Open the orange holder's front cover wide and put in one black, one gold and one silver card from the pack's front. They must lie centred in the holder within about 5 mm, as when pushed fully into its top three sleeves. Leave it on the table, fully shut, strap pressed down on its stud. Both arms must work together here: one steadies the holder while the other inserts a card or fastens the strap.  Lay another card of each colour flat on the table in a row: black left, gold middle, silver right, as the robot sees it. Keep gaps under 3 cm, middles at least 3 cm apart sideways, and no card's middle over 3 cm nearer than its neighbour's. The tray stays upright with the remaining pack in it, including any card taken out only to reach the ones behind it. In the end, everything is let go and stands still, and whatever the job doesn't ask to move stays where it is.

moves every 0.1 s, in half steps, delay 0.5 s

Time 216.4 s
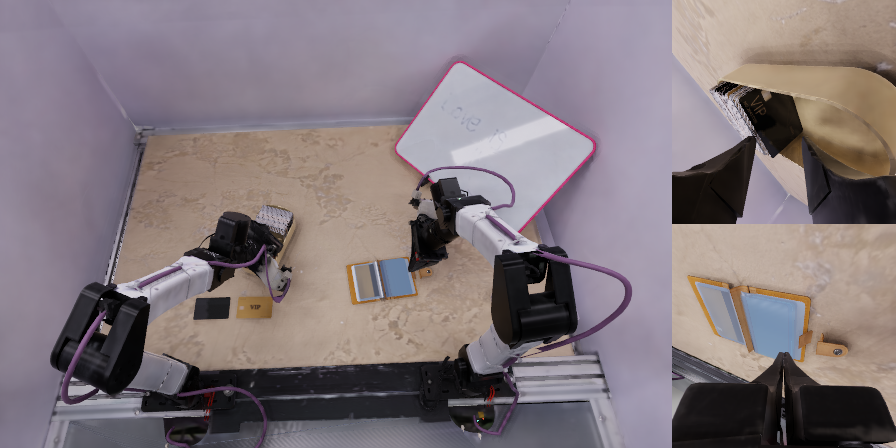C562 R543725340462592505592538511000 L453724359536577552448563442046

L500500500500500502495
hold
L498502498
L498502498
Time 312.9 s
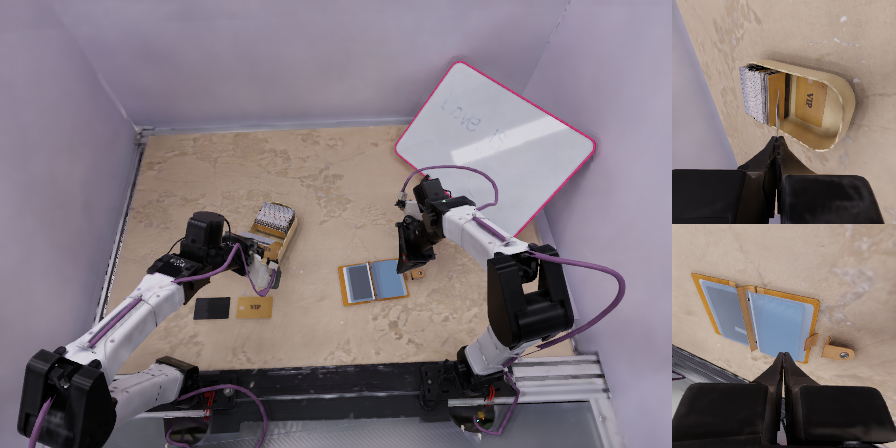C562 R536725339461592504591538515000 L452709348551571549478566428001

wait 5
L504476501493492491500
L508454501483484484500
L523458494472476476500
L533478481461472472500
L539512465451470469500
L538530461444468468500
L539530463444464466500
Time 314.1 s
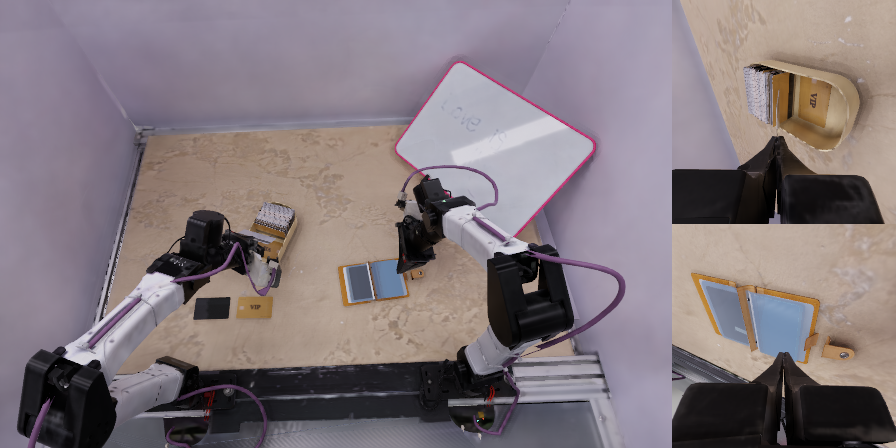C562 R536725339461592504591538515000 L453705350551569551480567429000

L539522467446464466500
L542518469448464466500
L540516471448464466500
L540516471448464466500
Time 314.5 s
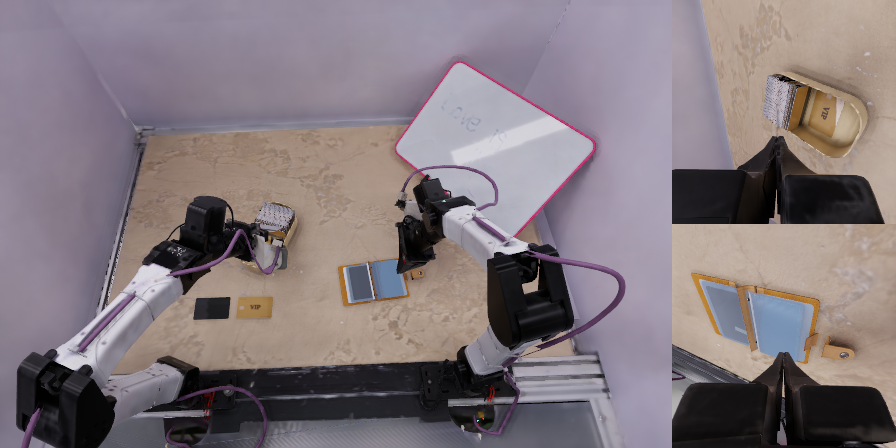C562 R536725339461592504591538515000 L458698350555567550495562422000

L542516473448464466500
L543514475450464465500
L545512475452464463500
L545510479454464463500
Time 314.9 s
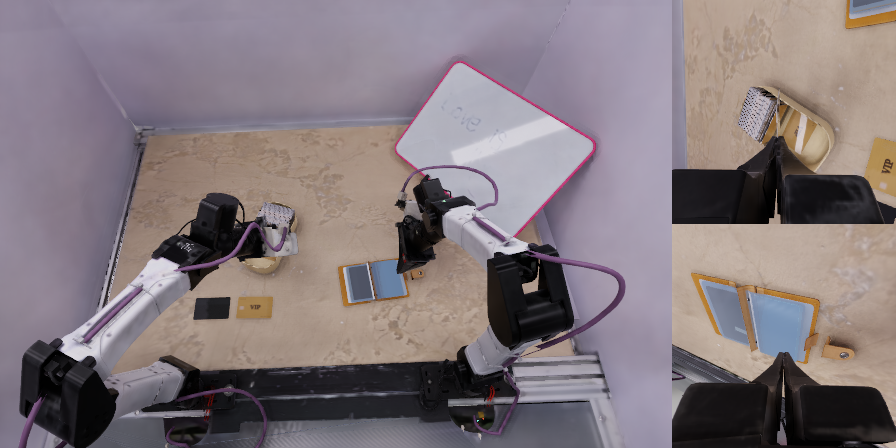C562 R536725339461592504591538515000 L464699347558568545516545412000

L546508481454464463500
L546512481454464463500
L545514479454466465500
L545514479454466465500
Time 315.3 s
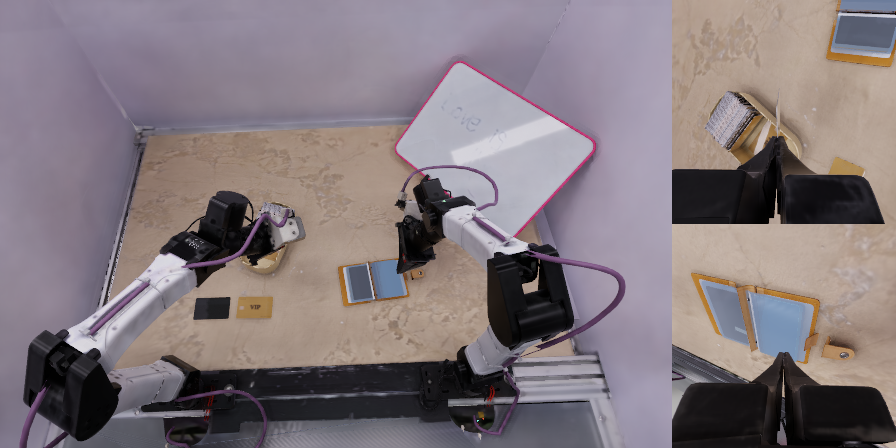C562 R536725339461592504591538515000 L470700344561568541535523409000

L545520475454466465500
L542528473452466465500
L540532471450466465500
R498510500 L540532473450466465500
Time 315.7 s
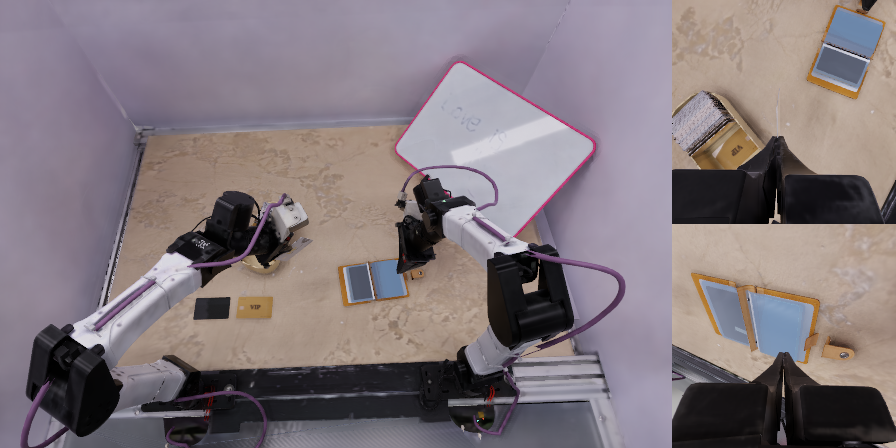C562 R536725339461592504591538515000 L476699342566564539551500414000

R496518501 L541528475452466465500
R496526501498502500500 L543530475452466465500
R496536501 L543530477454466467500
R498538500 L542534481454464467500
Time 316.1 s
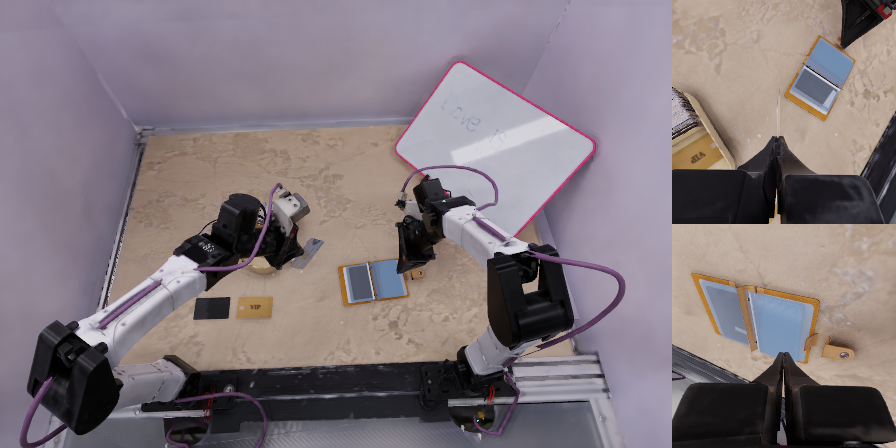C562 R536725339461592504591538515000 L482699339570560539562477425000

R498534502 L541536487454462467500
R499528504 L540540496456460466500
R499528506 L539542502457460468500
R499524504 L538544508458460468500
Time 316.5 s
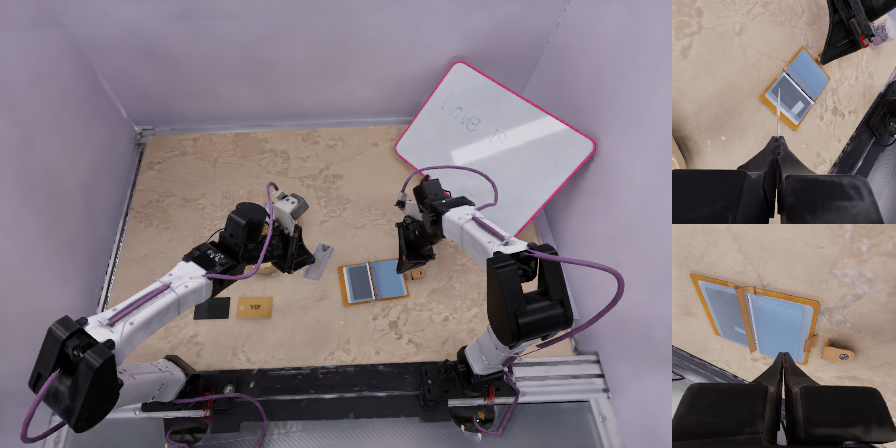C562 R536726339462592504592538515000 L488701336574556538566454441000

R499518504 L536544512458460468500
R498512502 L535544515460458466500
R498510502 L535544515460458466500
R498510502 L537544514469464471500
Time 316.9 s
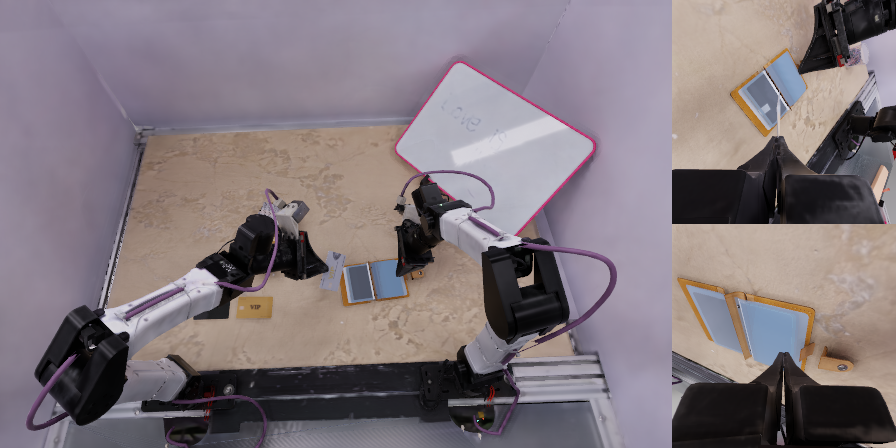C562 R536730339462592503592537514000 L496706332577552538564432464000

R498510500 L535542517476470477500
R500510500 L529536516483476482500
R500510502 L521532515488480486500
R500510500 L514526514494484489500
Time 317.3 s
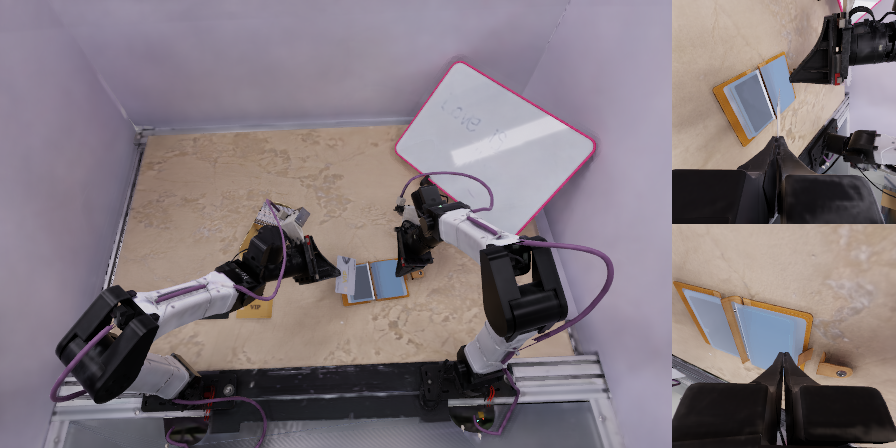C562 R536731339462592503592537514000 L502713332577549540557419489000

R500510500 L510526513497488492500
R500510500 L506524509497490496500
R500510500 L506524509498492498500
R500510500 L506524509500492500500
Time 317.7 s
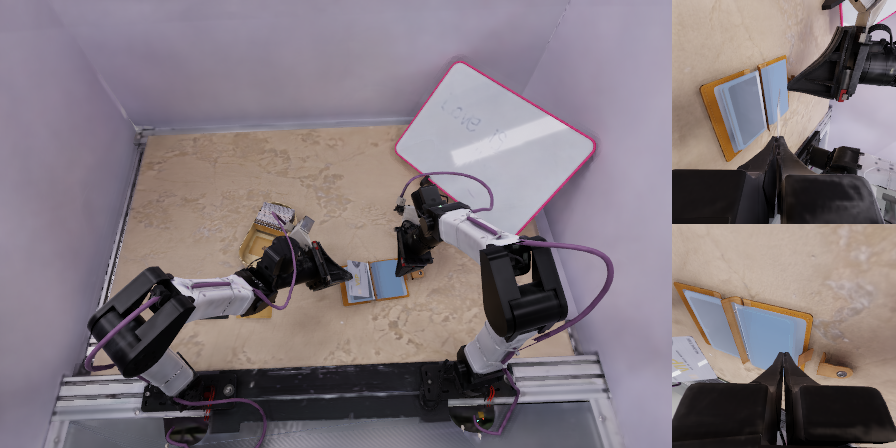C562 R536731339462592503592538514000 L508718333578547542550414502000

R500510500 L506524509500492500500
R500510500 L506520509500492500500
R500508500 L502512512500492498500
R502510500 L500506512502492498500
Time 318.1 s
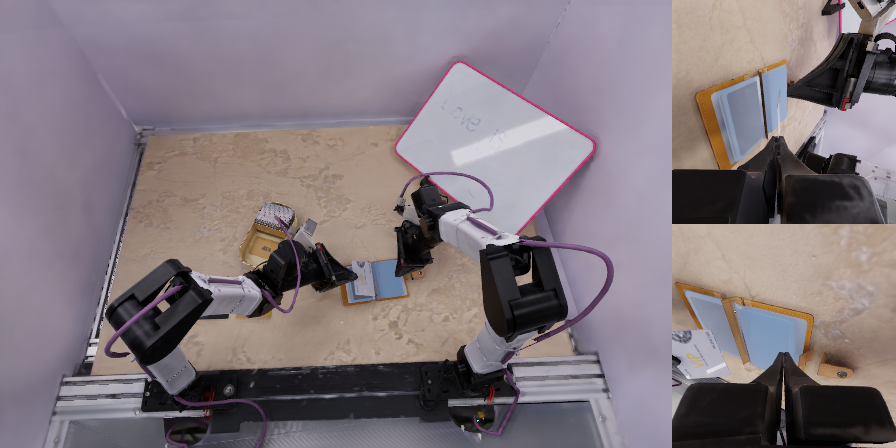C562 R536732339461592504591538514000 L510721334578545543548412505000

R502510502 L500504512502494498500
R502510502 L498504512500494498500
R500510500 L498508511500494500500
R500510500 L498508511500494500500
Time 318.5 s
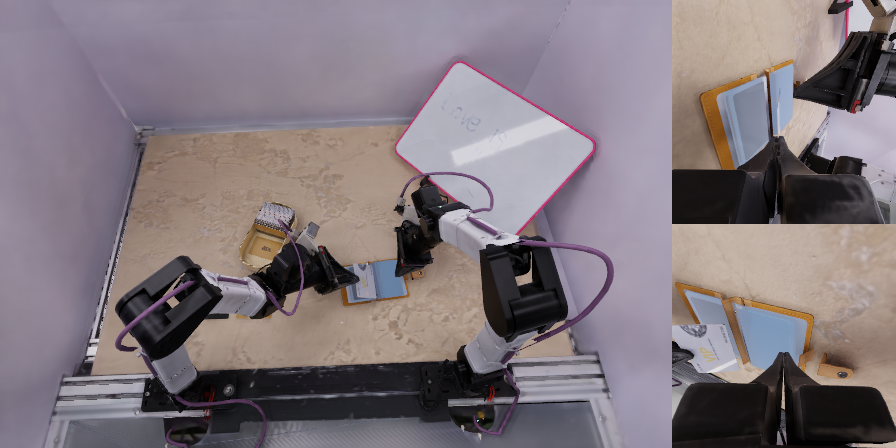C562 R536732339461592504591538514000 L511724333578546543549413505000

R500510500 L497506509500494500500
R502510502 L497502509
R502510500 L499500506
R500510500
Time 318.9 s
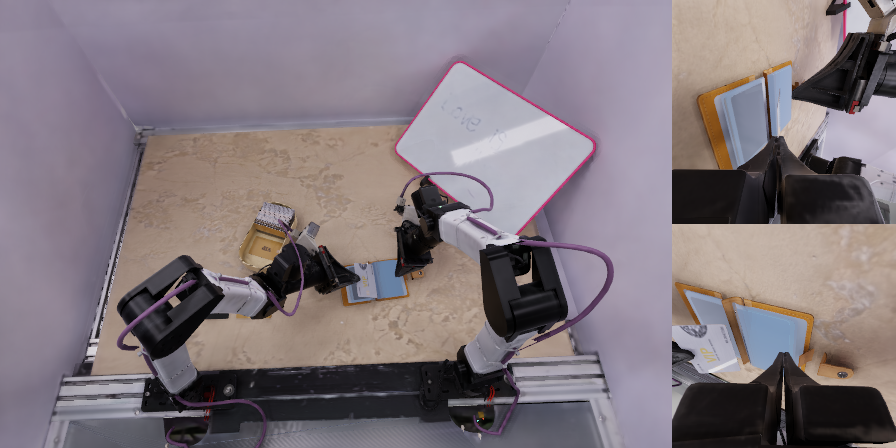C562 R536732339461592504591538514000 L511724334578545543548412505000

R500510500
R500510500
R502510502
R502510500
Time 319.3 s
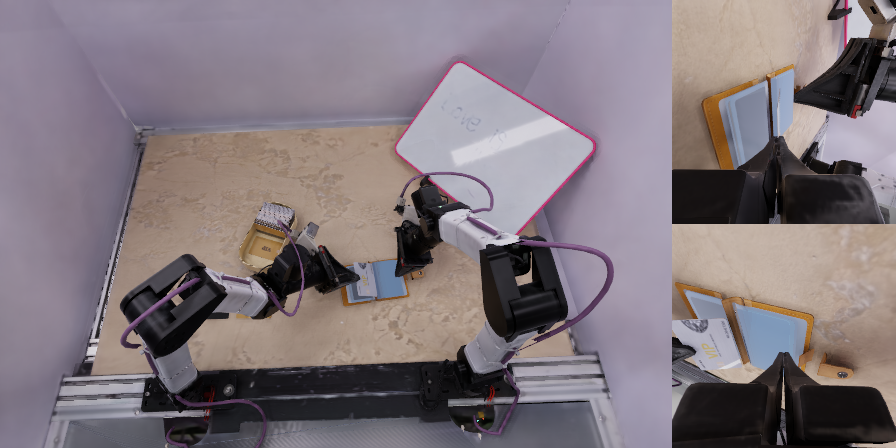C562 R536732339461592504591538514000 L511724335577545545547412506000

R502510500 L506500501
R500510500 L512500502502500502500
R500510500 L514500502
R500510500 L514506498
R502510502 L511512494
R502510502 L507514495
R502510500 L506512497
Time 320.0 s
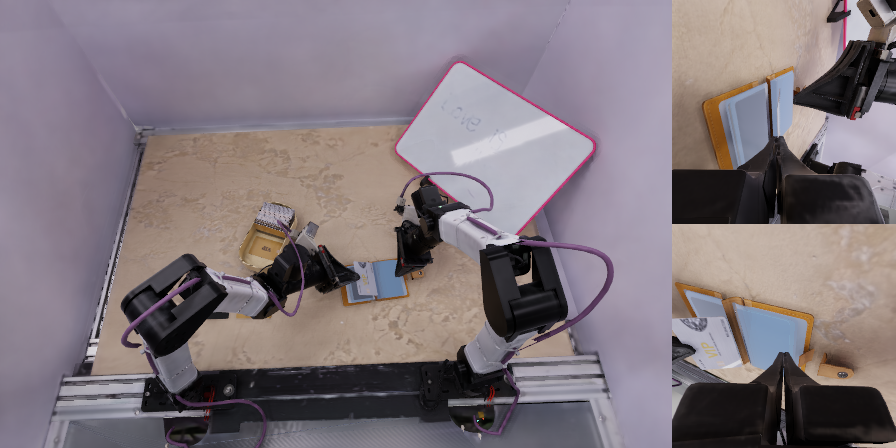C562 R536732339461592504591538514000 L512724335577545546547412506000

R500510500 L506506497
R500510500 L506504497
R500510500 L506504497
R502510502 L503504495
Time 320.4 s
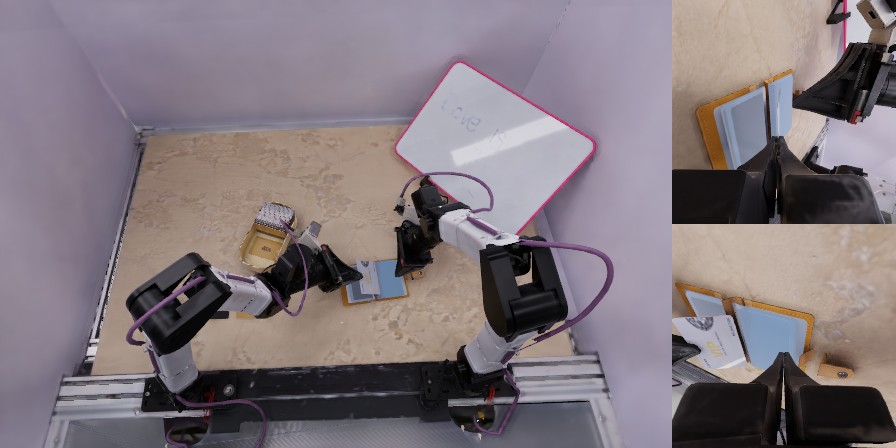C562 R536732339461592504591538514000 L513726335576545546548413506000

R502510502 L503504493
R502508502 L503504493
R500510500 L501504494
R500510500 L503504493
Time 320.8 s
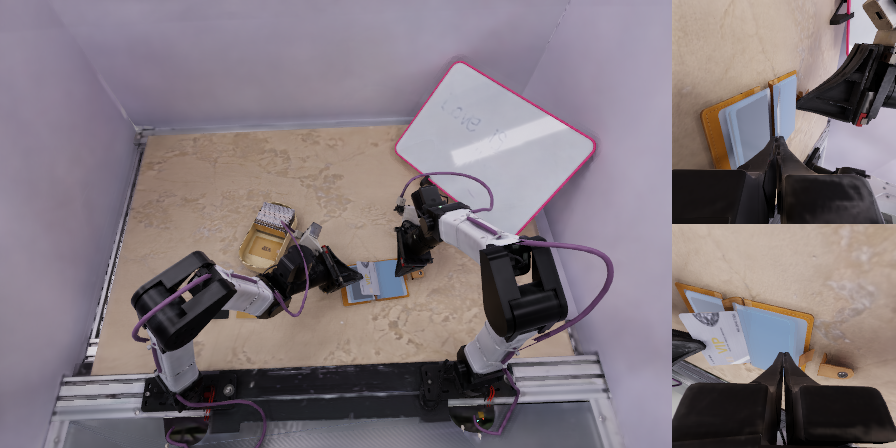C562 R536732339461592504591538514000 L513727336576545547548412506000

R500510500 L501504494
R502510502 L501504496
R502510502 L500504498
R502510500 L498504498
R500508500 L498504498
R500508500
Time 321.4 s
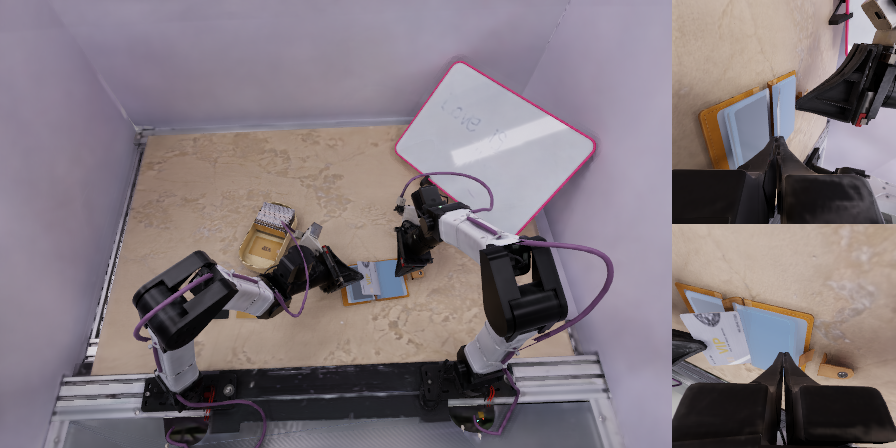C562 R536732339461592504591538514000 L514727336577544547547412506000

R500510500 L498504498
R502510500
R502508502
R502510502
R500510500
R500510500 L500504498
R500510500
R502510502
R502510502
R502510502
R500510500
R500508500
R500510500 L498508498500500502514
R502510502 L496514499500500502506
R502510502 L496516499
R502510502 L498512500
R500510500 L498506502
R500510500 L498510502
R500510500 L496512501
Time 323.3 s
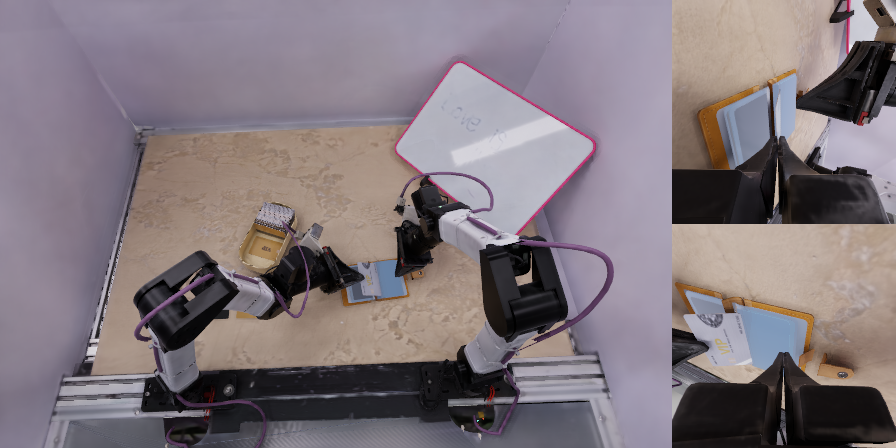C562 R536732339461592504591538514000 L514728335576545546548413505006

R502510502 L494516501
R502510502 L502512500
R502510502 L508510499
R502510500 L516508499
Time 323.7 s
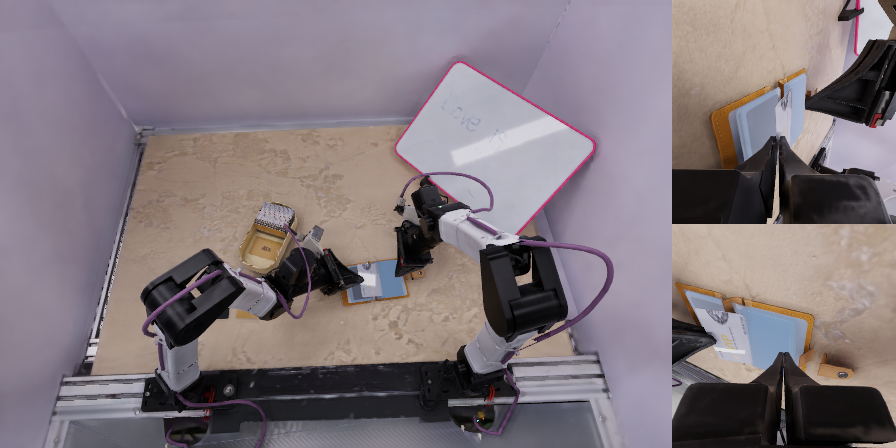C562 R536732339461592504591538514000 L514730335576545546549413505004

R502510500 L522508500
R502510500 L523508502
R502510500 L519508503494496503500
R502510500 L513508504494496503500
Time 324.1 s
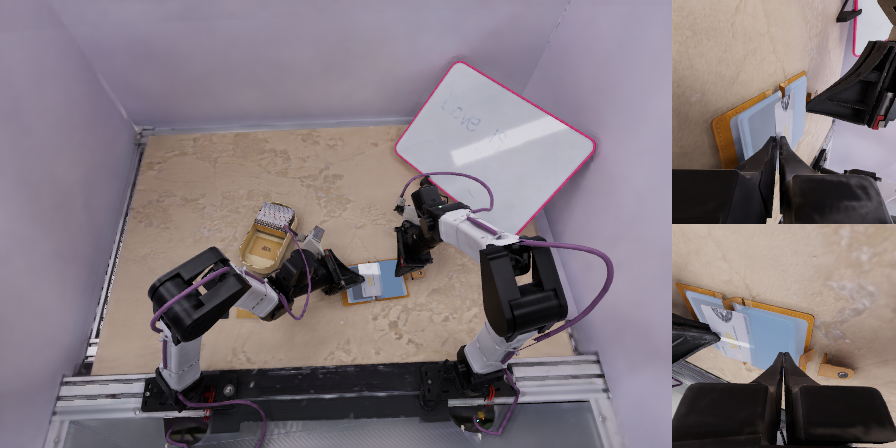C562 R536731339461592504591538514000 L514731336577544547548412504004

R502510500 L513508504494496503500
R502510500 L515508504492496501500
R502510500 L515508504492496501500
R502510502 L509508503492496501500
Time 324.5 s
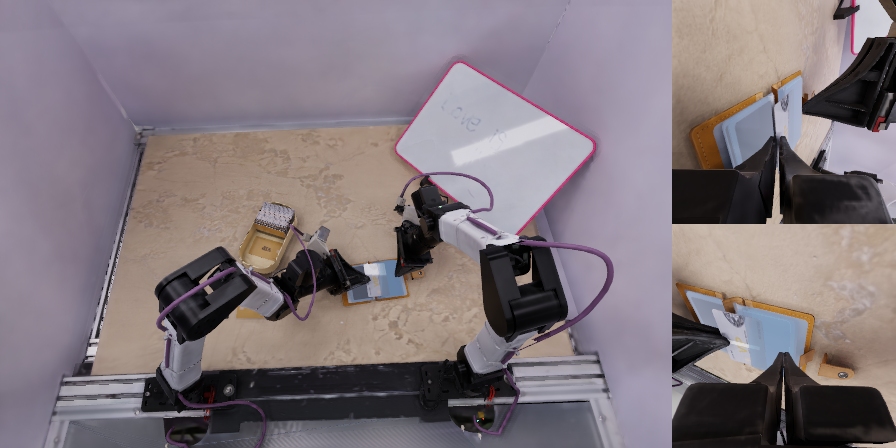C562 R536731339461592504591538514000 L518731336578543546547412502004

R502510502 L502506502494496501500
R502510502 L500506500494496501500
R502510502 L498506500494496501500
R502510502 L498506500494496501500
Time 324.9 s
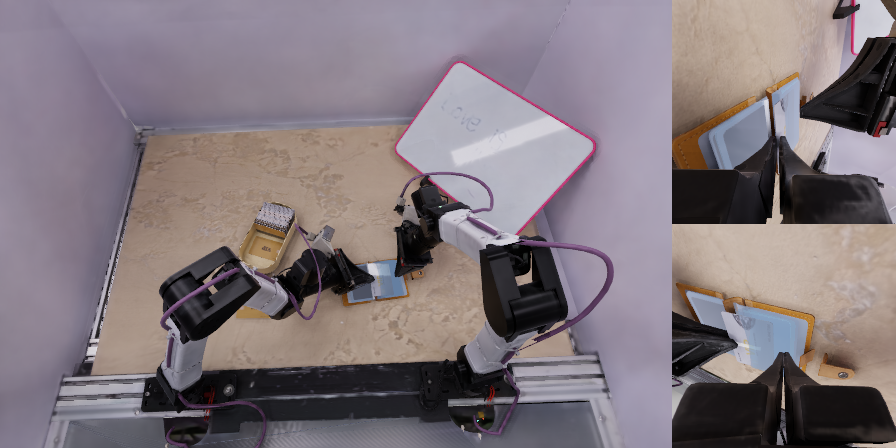C562 R536731339461592504591538514000 L521732336578543546547412502004

R502510500 L498506500494496501500
R502510502 L498504500494496501500
R502510502 L498504500
R504510501 L498504500
R502510500 L498504500
R502510500
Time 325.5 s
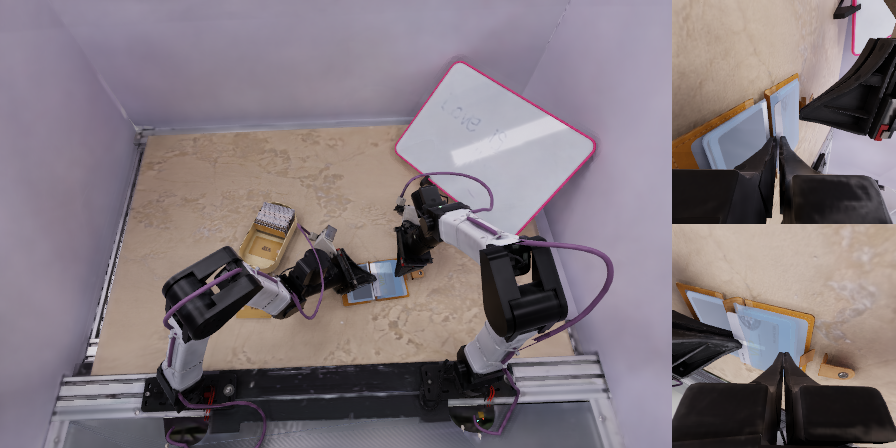C562 R536731339461592504591538514000 L522732336577543546547412503004

R502510500
R504510501
R504510501
R502510500 L496502501500500502508
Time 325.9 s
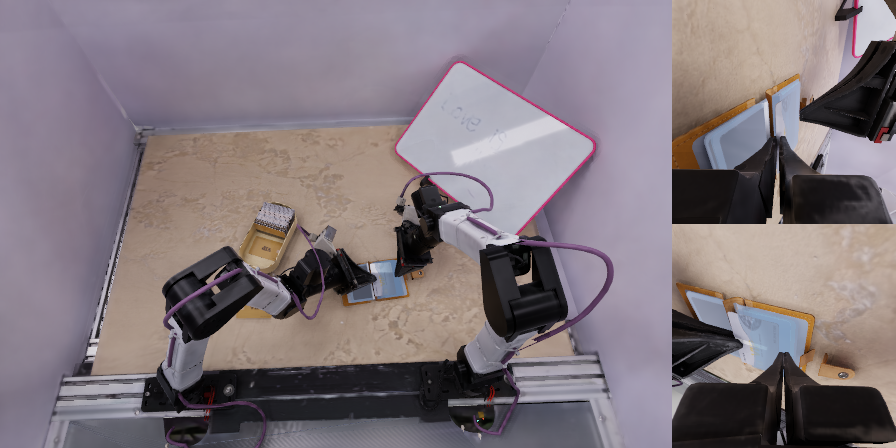C562 R536731339461592504591538514000 L522732336577544546547412505004

R502510500 L494502499500500502508
R502510500 L492502499500500502507
R504510501 L488506498
R502510500 L481506497
R502510500 L473504496
R502510500 L467504495
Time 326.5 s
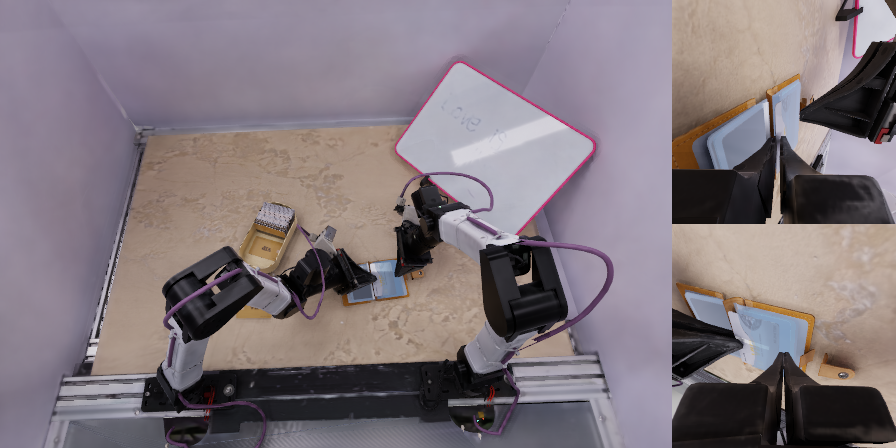C562 R536731339461592504591538513000 L522732336577544546547412506008

R504510501 L462504492
R504510501 L462486490
R504510501 L462470492
R502510500 L469472495534520525529
R502510500 L477474498570540544529
R504510499 L484482501600558559520
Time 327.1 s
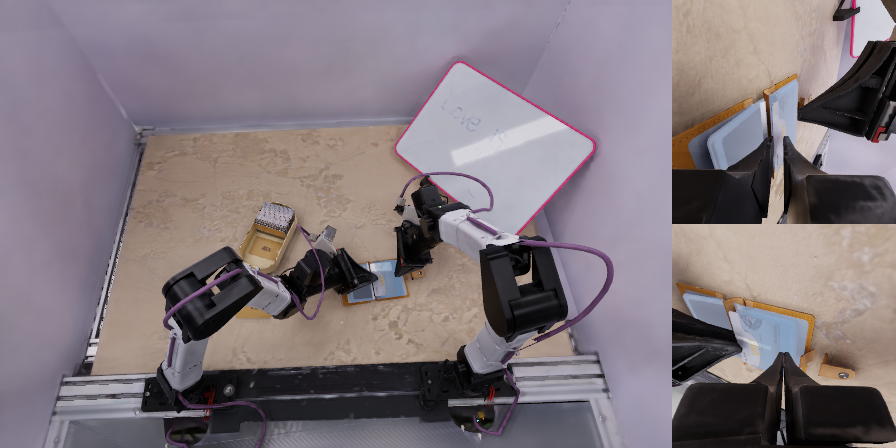C562 R536731339461592504591539513000 L522731336577543547546412505011

R504510501 L484502501615566573500
R504510501 L486502502626570577500
R504510501 L486502504630572581500
R504510499 L483502511632570580500
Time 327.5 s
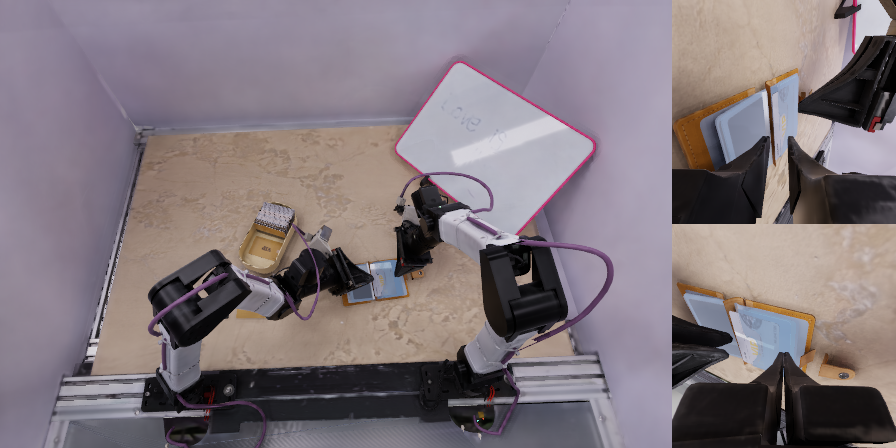C562 R536731339461592504591539514000 L519728335576545547551414499029

R504508499 L482498515634568580500
R502510500 L488492516594562554500
R504510499 L496484513553554530500
R504510499 L506478509518550509500
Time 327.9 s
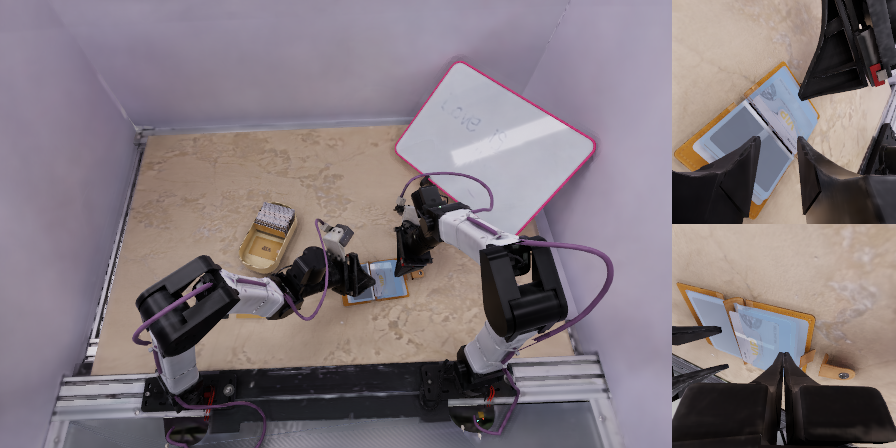C562 R536731339461592504591539514000 L518727334578544545563446444039

R504508501 L506480501496548503500
R504510499 L509482494488548498500
R504510499 L518480487481550495500
R504510499 L522488482487542492500
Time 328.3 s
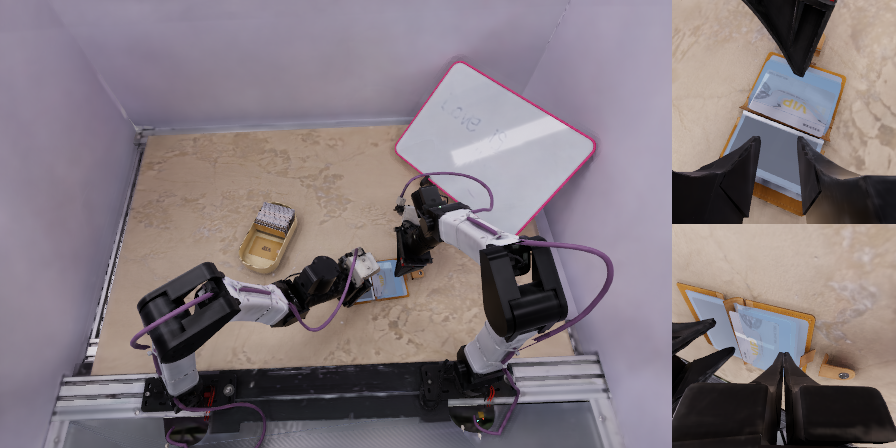C562 R536731339461592504591539514000 L518730333577547543546505411039

R504508501 L520496485490530489500
R504508501 L514504486496520488500
R504510499 L515504492498514488500
R502510500 L513502494498512490500
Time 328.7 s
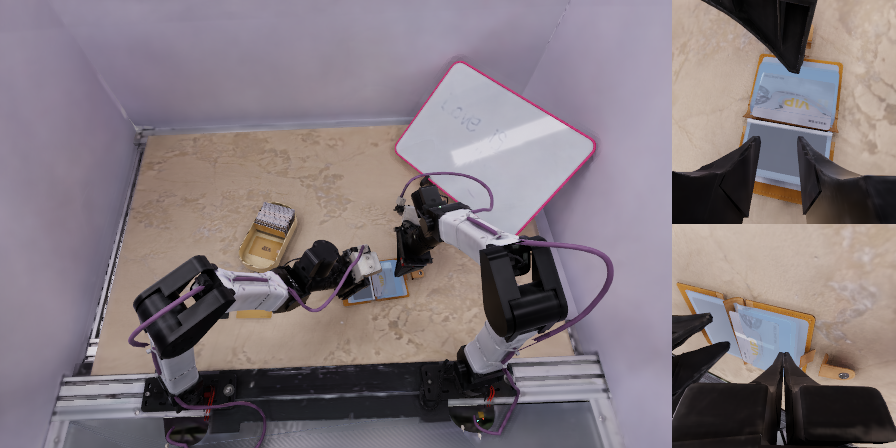C562 R536732339461592504591539514000 L518729335581552528529507404040

R502510500 L507502495499510492500
R504510499 L510504496499508494500
R504508501 L514502498499508494500
R504510501 L520502499499508496500
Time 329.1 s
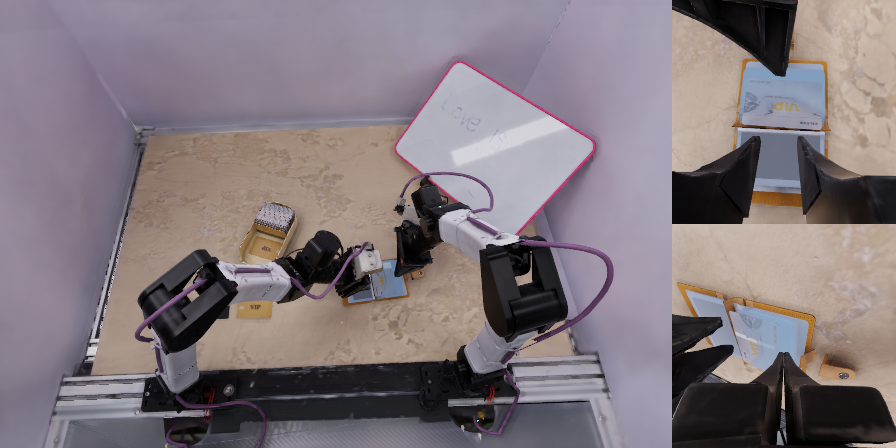C562 R536732339461592504591539514000 L520730334583553517518502402040

R504510499 L520502501499506496500
R504510499 L520502501497504496500
R504510499 L522502499
R504510499 L518500497
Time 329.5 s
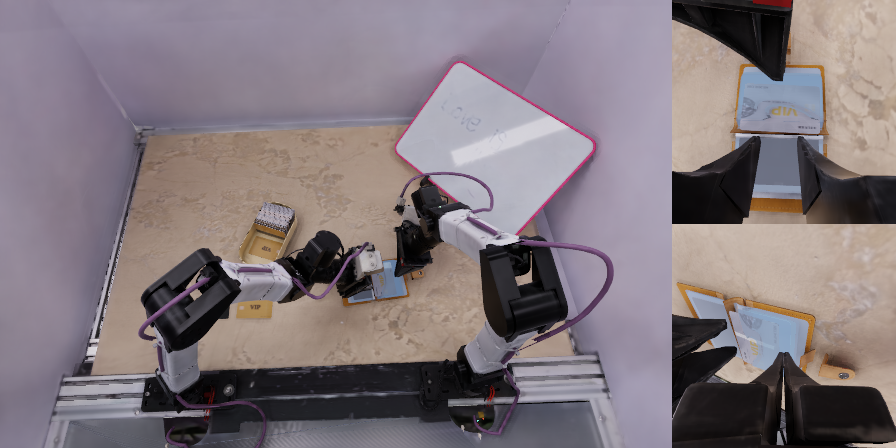C562 R536732339461592504591539514000 L521730333585551515517502401040

R504510499 L520498497
R504510499 L522496497
R504510501 L520494497
R504510499 L518494497499504494500
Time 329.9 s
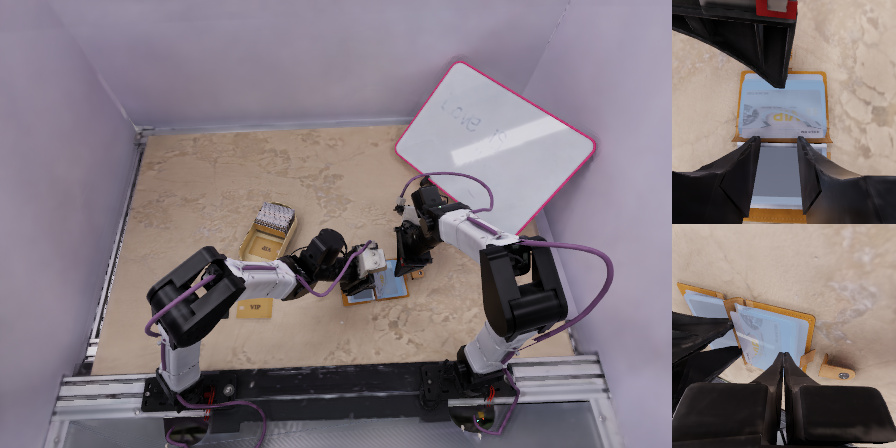C562 R536731339460592504591539514000 L523730335585551514516501401040

R504510501 L515492496501504494500
R504510499 L515492496501504494500
R504510499 L515492496501504494500
R504508499 L515492496501504494500
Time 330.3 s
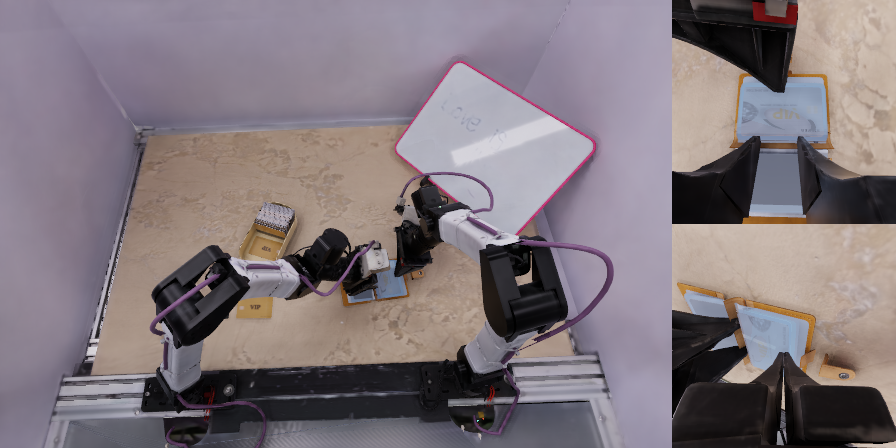C562 R536731339460592504591539513000 L524731335585552514516501401040

R504510501 L515492496501504494500
R504510501 L514492496501504494500
R504510499 L514492496501504494500
R504508499 L514492496501504494500
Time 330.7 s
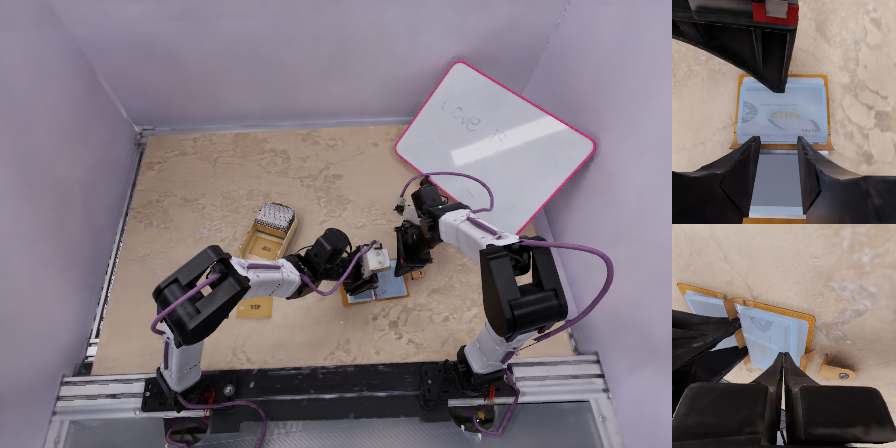C562 R536732339460592504591539513000 L524731335584552514516501401040

R504508499 L514492496501504494500
R504494499502502498504 L512482496501504494500
R504480499 L510474496501504494500
R504482499 L507460495501504494500
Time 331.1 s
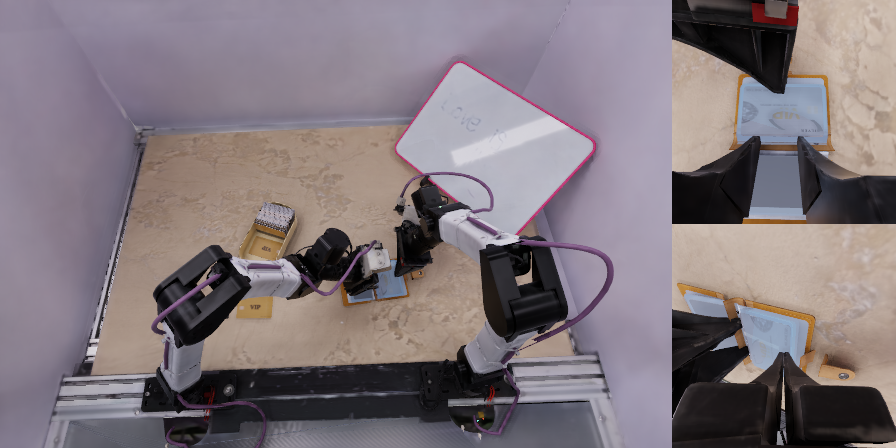C562 R536732339460592504591539513000 L525731335584552514516501401040

R504482499 L505446495501504494500
R506482499 L505448495501504494500
R506482499 L505448495501504492500
R504482499502500498540 L477448494503502491511
R504482499502500498540 L446446492504502489511
R506484501501500496540 L432446491504502489507
R503492506500498486540 L416454491504502489500
R494490511501498480540 L415462497504504489500
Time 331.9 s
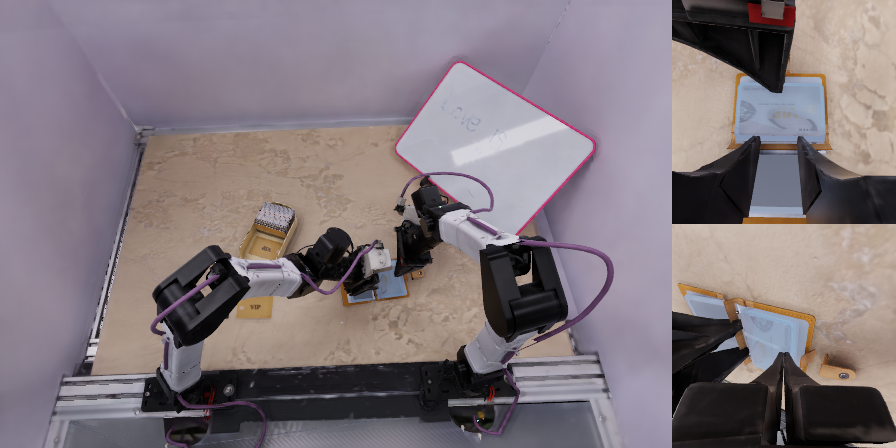C562 R536731339460592504591539513000 L525731334583554513515500401040

R487490520505498479525 L418470495506506489500
R493498517502500475505 L432476493506506489500
R494504515499504480500 L448482492508508489500
R496506513497504482500 L461486494508508487500
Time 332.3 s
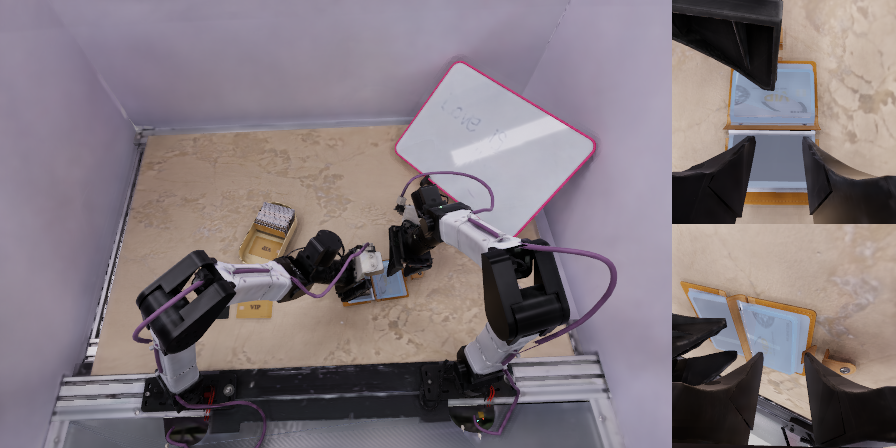C562 R536730339461592504592538512050 L518729331583554513516499401050

R494506511498504486500 L469482499510508486500
R494504511498504488500 L478474503512508484500
R494502511498504490500 L478476503510506486500
R494504511499504492500 L478480501508504489500
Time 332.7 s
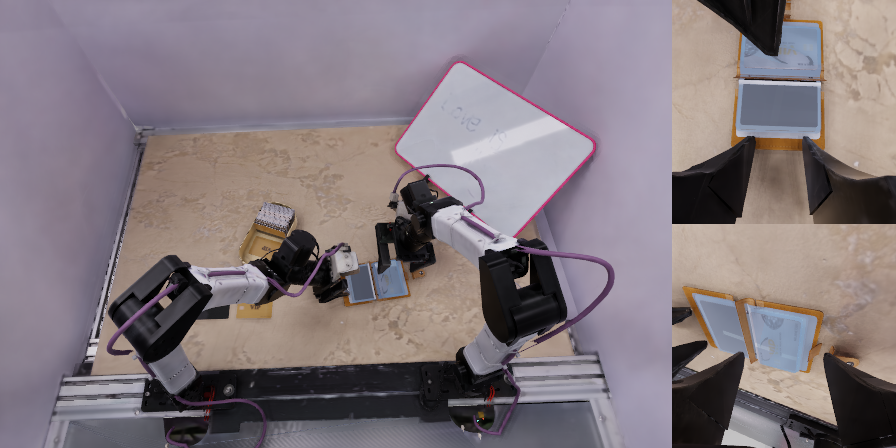C562 R534728340471595506595528516082 L505730331582555513518498402050

R493504509497504494500 L482480501506504489500
R490504512498504488500 L484480501507502491500
R486502514499504482500 L488480500505502491500
R482502517499502478500 L488480500505502493500
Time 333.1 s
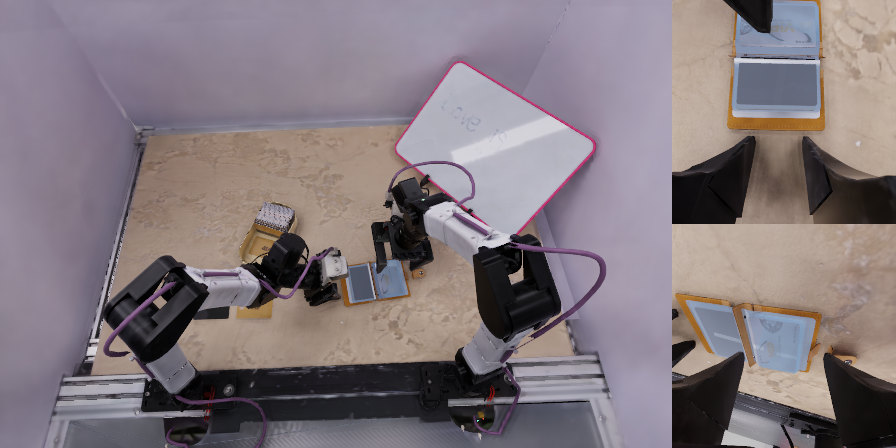C562 R534728341477597505596521516082 L501732330583554512516498401050

R488504514499504484500 L488480500505502493500
R498506511498506488500 L488480500505502493500
R503506504497506494500 L492480501503502493500
R501506504497504496500 L500480502503504493500
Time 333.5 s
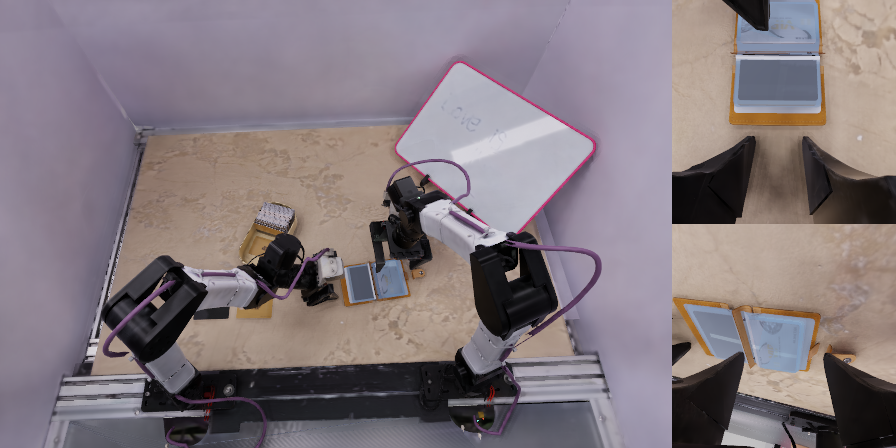C562 R533728342483598505597516516082 L500732330584553512515499401050

R497506507 L506484501503504493500
R497506507 L506490499
R497504507 L504496501
R497502505 L503496504
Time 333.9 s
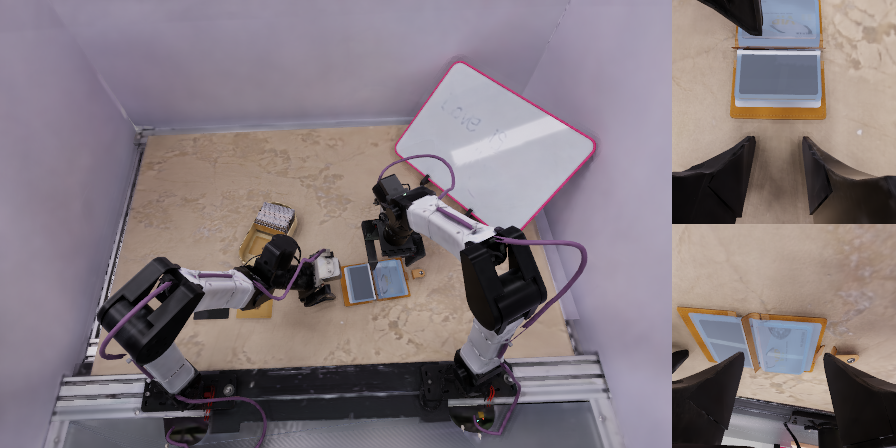C562 R531728343489599506598510517082 L498732329584553513516499401050

R497500505 L503498504
hold
hold
hold
